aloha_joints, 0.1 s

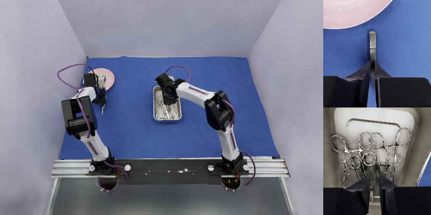R joints 42 126 99 -42 13 30, 372 -1 34, 41 7 -91, 15 -99 -1, 15. L joints 14 104 64 -21 7 11, 383 391 23, 47 0 -88, 2 -100 1, 9. Camera -176 54 952, 49 -2 -87, 0 -100 2
[0.248, 1.812, 1.113, -0.375, 0.128, 0.191, 0.10, 0.727, 2.191, 1.733, -0.737, 0.227, 0.528, 0.18]

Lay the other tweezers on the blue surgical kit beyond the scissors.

[0.248, 1.812, 1.113, -0.375, 0.128, 0.191, 0.00, 0.729, 2.200, 1.727, -0.747, 0.224, 0.522, 0.17]
